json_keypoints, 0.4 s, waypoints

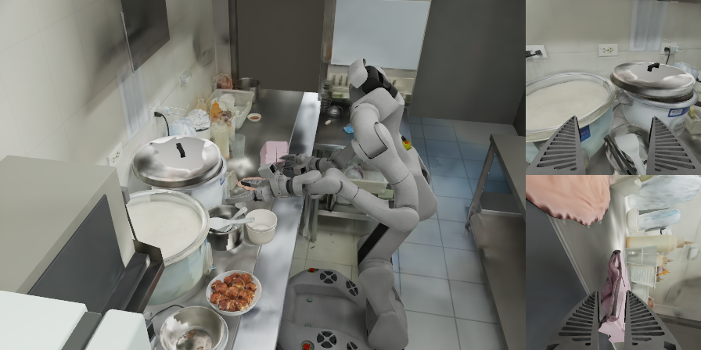R 335 -527 49, 79 -51 -34, 29 -19 94, 46. L 451 155 339, 89 -25 -38, -27 -96 -1, 119. Camera 134 1563 1402, 12 -82 -56, -99 -15 0
{"right": {"points": [239.8, -466.1, 90.3, 325.3, -520.8, 18.3, 344.1, -533.1, 80.0]}, "left": {"points": [344.2, 185.1, 384.8, 432.5, 88.6, 338.7, 469.8, 222.3, 339.5]}}

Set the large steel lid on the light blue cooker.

{"right": {"points": [197.7, -437.4, 129.0, 284.9, -483.6, 52.7, 302.4, -503.7, 115.1]}, "left": {"points": [440.9, 126.5, 392.1, 508.3, 14.0, 347.4, 571.6, 137.5, 347.4]}}
